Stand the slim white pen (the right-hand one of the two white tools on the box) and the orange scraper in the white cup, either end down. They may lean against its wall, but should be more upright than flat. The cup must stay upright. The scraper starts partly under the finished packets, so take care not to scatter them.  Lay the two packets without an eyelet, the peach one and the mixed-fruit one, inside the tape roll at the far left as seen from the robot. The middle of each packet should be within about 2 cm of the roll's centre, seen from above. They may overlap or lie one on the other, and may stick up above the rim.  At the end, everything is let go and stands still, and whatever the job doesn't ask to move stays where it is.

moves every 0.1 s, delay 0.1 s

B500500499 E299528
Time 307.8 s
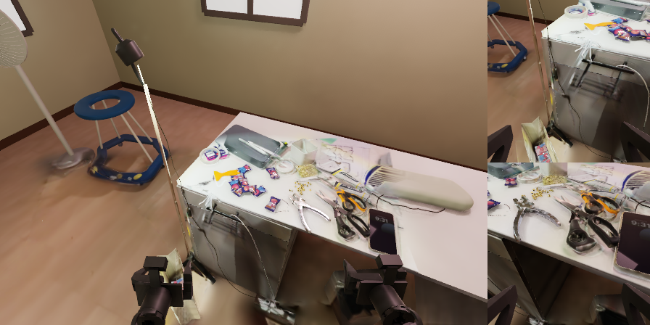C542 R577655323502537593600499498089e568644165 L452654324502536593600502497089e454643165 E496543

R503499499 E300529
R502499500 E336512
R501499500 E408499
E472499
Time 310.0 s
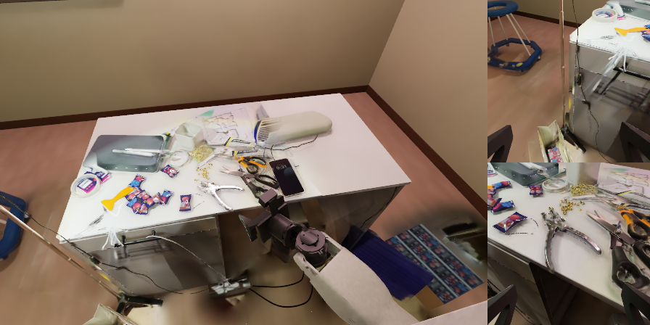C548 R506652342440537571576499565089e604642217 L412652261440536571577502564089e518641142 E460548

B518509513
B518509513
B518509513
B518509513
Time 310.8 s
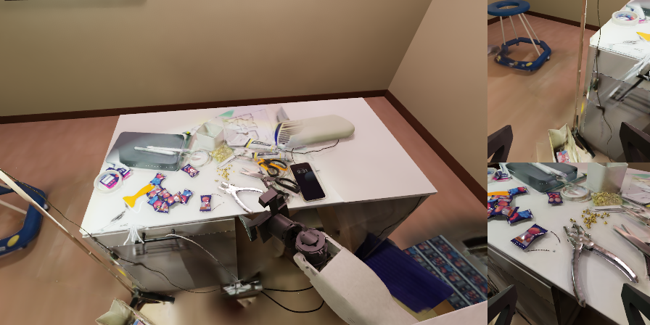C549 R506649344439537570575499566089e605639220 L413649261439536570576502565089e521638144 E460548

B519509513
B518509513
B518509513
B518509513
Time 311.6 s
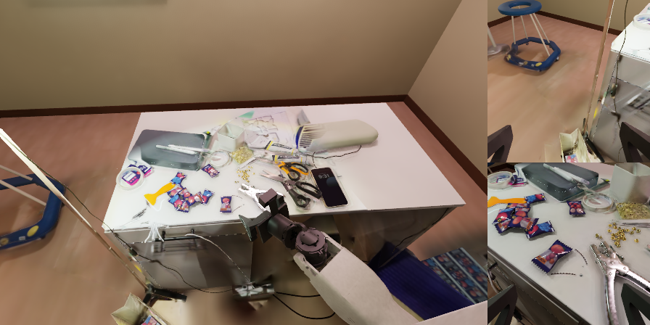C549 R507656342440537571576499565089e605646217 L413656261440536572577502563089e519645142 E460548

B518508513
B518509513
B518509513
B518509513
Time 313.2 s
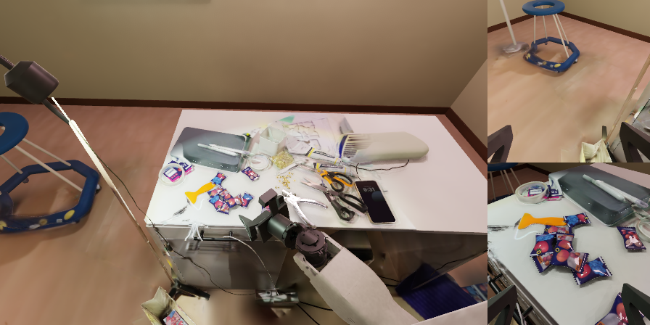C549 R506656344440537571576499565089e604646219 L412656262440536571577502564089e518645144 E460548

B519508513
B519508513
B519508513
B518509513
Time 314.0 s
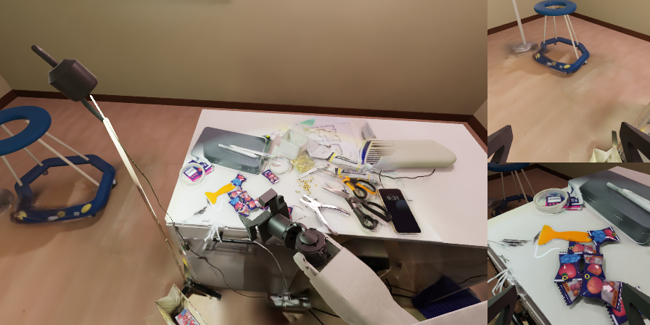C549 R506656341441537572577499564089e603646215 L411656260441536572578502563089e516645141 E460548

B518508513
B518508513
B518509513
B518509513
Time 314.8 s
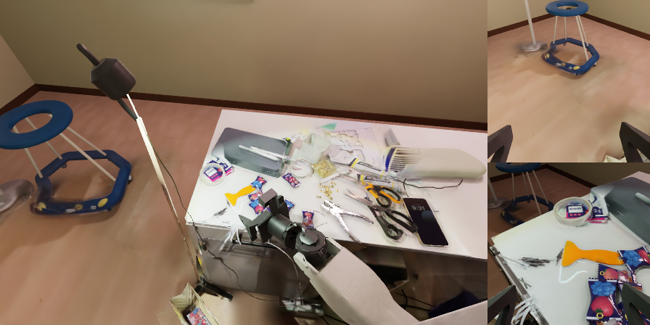C548 R504654345440537571576499565089e602643219 L409653263440536572577502563089e516643145 E460548

B509504505
B505502502
hold
hold
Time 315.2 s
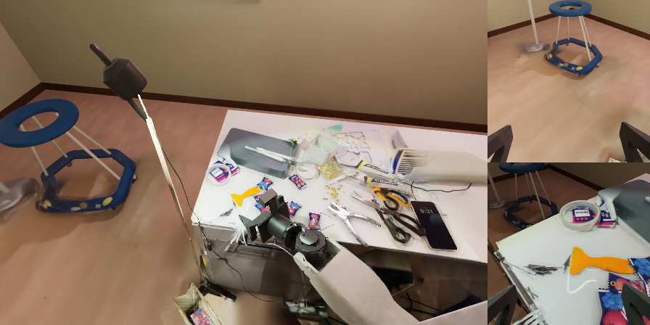C548 R505651341440537571576499565089e603640216 L411650260440536572577502563089e517639141 E460548

hold
R504500503499500499500
R507500507498501499500
R516501515495502497467
R522501520493502495467
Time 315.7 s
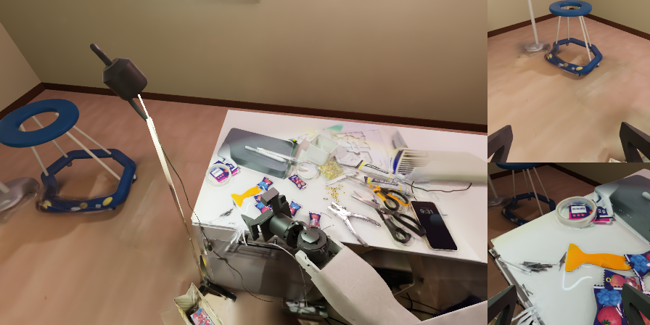C548 R507651342441539571577499564089e603640216 L411650260440536572577502563089e517639141 E460548

R526497526494502494481
R525496527494501495500
R524498525493501495500
R525499526493502495500
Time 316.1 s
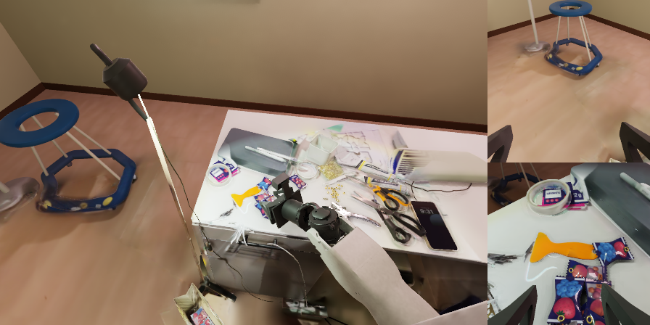C548 R519652352447552567579500562055e604642225 L411650260440536572577502563089e517639141 E460548

R525499526493502495500
R526500526492502494500e513501535
R516498518495501496500e514499528
R517498520496501496500
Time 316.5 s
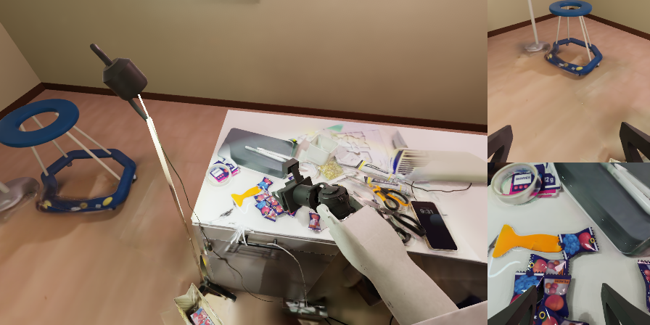C548 R529653361453563562580502560055e608643236 L411650260440536572577502563089e517639141 E460548

R523501522494502495500
R528502527493501493500
R524499522495501493500e564465559
R527502523493501493500e563459560
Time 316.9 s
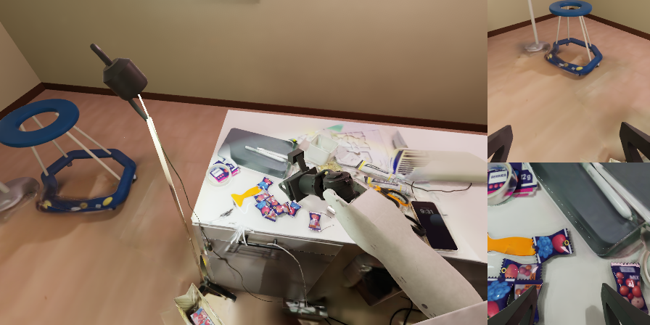C548 R535652367457568559582503557055e619639249 L411650260440536572577502563089e517639141 E460548

R528506523492501492500e557458558
R529506524493501492500e549459554
R526504522494501493500e540463546
R521504518495501494500e531468538
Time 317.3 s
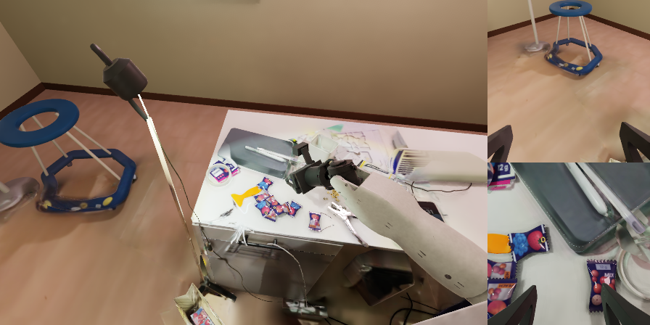C548 R540654372460573555583502556055e632631261 L411650260440536572577502563089e517639141 E460548

R516504514497501496500e524474529
R510504510498500497500
R507505505
R504505502e514483514
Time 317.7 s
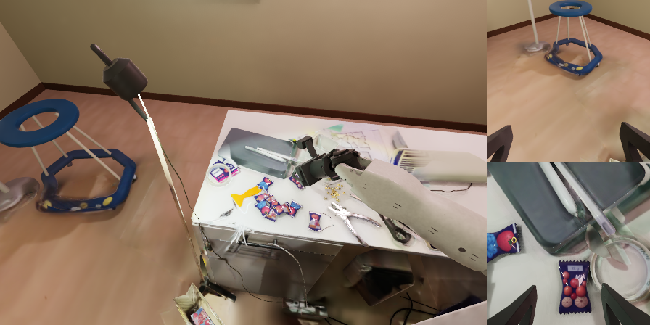C548 R547654378465578553584500555055e641621272 L411650260440536572577502563089e517639141 E460548

R502506502e517478517
R504506502500499498500
R504504503
R501504500e512481515
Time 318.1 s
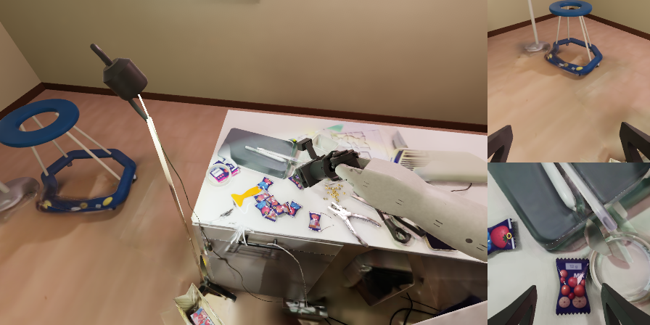C548 R547657378466579551583500556055e646615277 L411650260440536572577502563089e517639141 E460548

R500504500e515475519
R502502500
R503498504
R501499502
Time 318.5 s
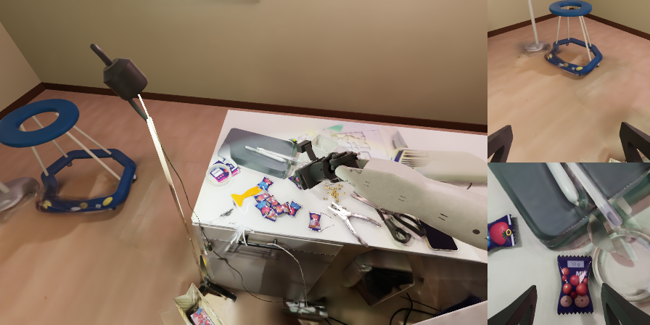C548 R547658378465579550583501556055e649609281 L411650260440536572577502563089e517639141 E460548

hold
hold
R501504501500501499491
R500506501500501499491
R499507501500500500494e507483515
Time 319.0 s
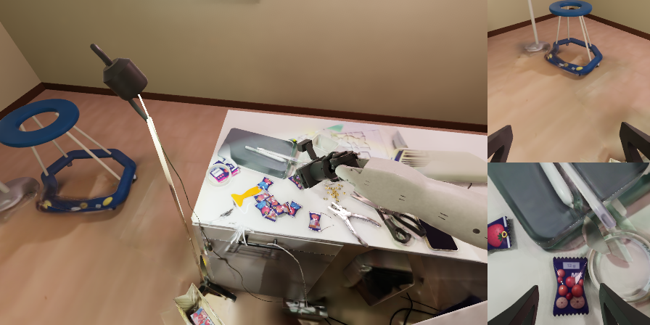C548 R548659378467580551583500555048e650608282 L411650260440536572577502563089e517639141 E460548

R498505502e510477519
R500502504e509477520
R503503505
R501506502
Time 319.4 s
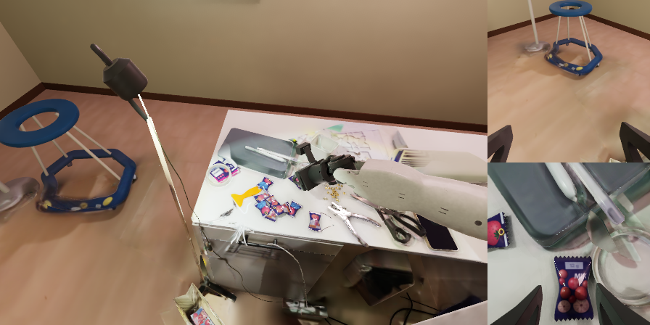C548 R547661379466579551584500555045e652603286 L411650260440536572577502563089e517639141 E460548

R499508499
R499507501e502489511
R498504503e503487513
R500502503
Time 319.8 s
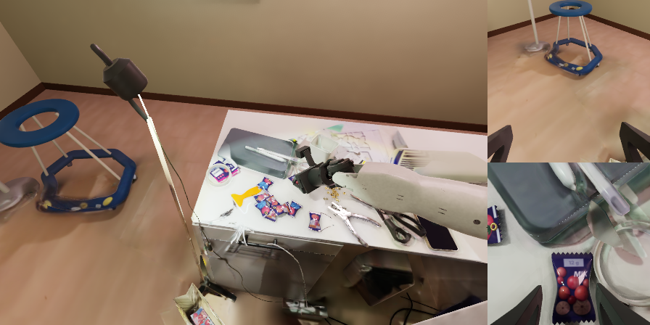C548 R548666378466580550584501555045e652602288 L411650260440536572577502563089e517639141 E460548

R500501505
R499504503
R499504503
R498505502
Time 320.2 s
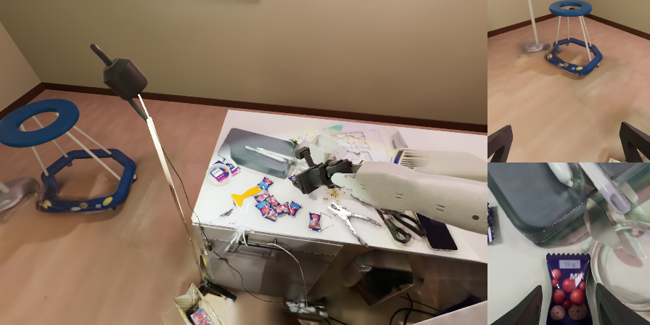C548 R548667379467580551584499555045e652599290 L411650260440536572577502563089e517639141 E460548

R498505502e499498505
R498504502e499497505
R499504501
R500500500
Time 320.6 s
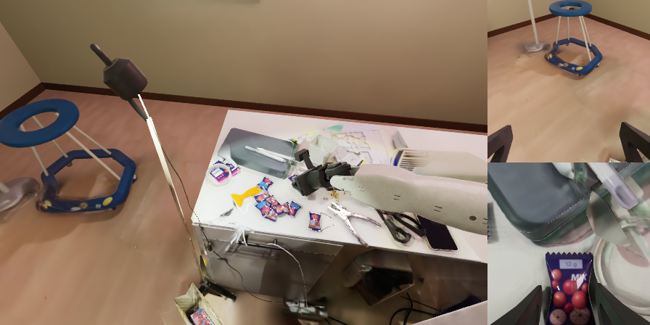C548 R548669379467579551584499555045e652600291 L411650260440536572577502563089e517639141 E460548

R500500500
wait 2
R499499500500500500494
R499498500500500500494
R499499500500500500489
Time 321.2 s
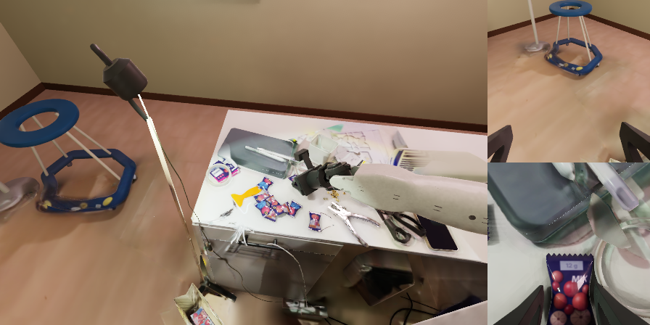C548 R548669379467579551584500555043e652599291 L411650260440536572577502563089e517639141 E460548

R500499500500500500489
R500497500500500500489
R499495500500500500489
R500488500500500500494
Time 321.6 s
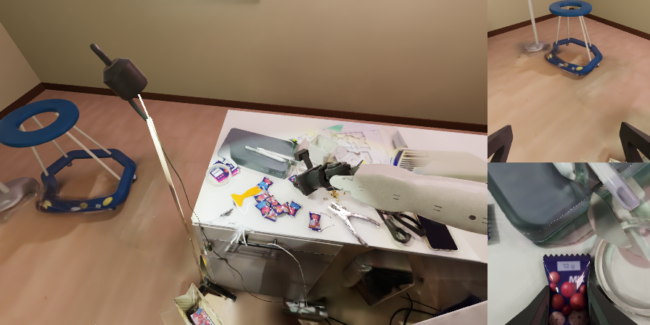C548 R548669379467579551584500555032e652599291 L411650260440536572577502563089e517639141 E460548

R500480500500499500494
R498479500500498500494
R495484499500498499505
R486485500500495499500
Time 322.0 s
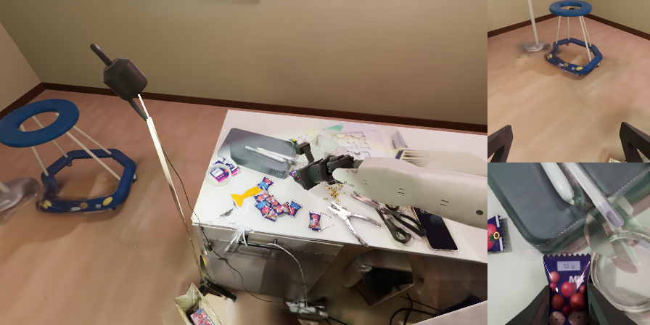C548 R547662380466579551583500555032e653597293 L411650260440536572577502563089e517639141 E460548

R477484501500491500500e496484524
R467483505501488501500e491482533
R463483509502487500500
R468485510502490500500
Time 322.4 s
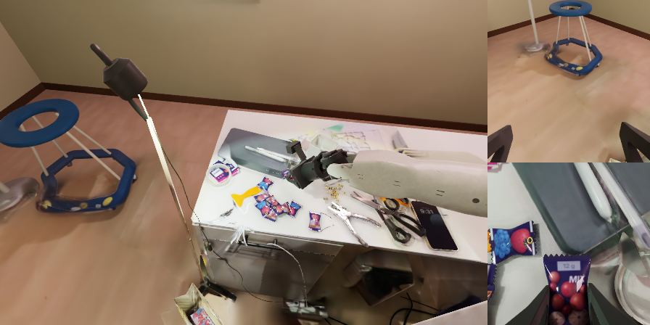C548 R538659378460580545576501565032e651593300 L411650260440536572577502563089e517639141 E460548

R467489511501489500500e483496527
R463491509501487501500e480499527
R461490511502486500500e478501526
R456488513502485500500e473506526
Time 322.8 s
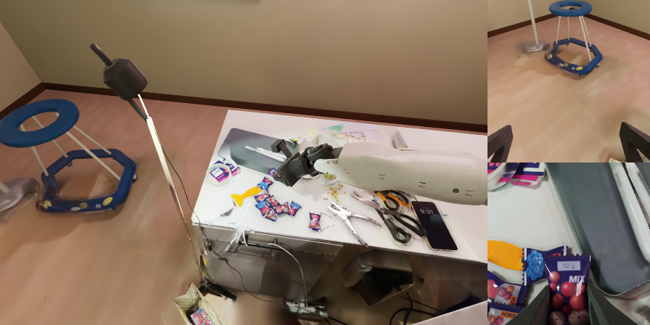C548 R528659378455580539567502574032e647592307 L411650260440536572577502563089e517639141 E460548

R451488512502483501500e468509527
R448490510501482501500e466511527
R444489511501481501500e461512529
R439489510501480501500e456513531
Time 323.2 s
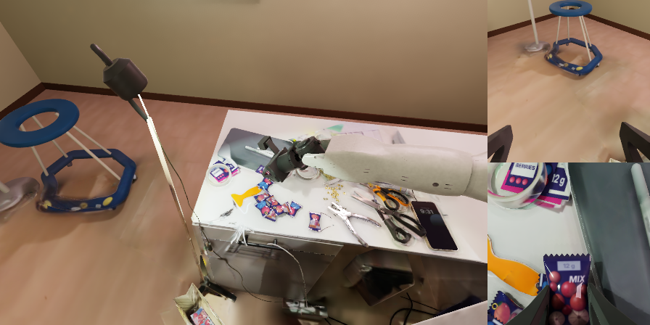C548 R517657381449580533555501584032e639594314 L411650260440536572577502563089e517639141 E460548

R437489510501479500500e453511532
R433489511502478500500e449510534
R430488511502476500500e444509536
R429488511502476500500e443507536
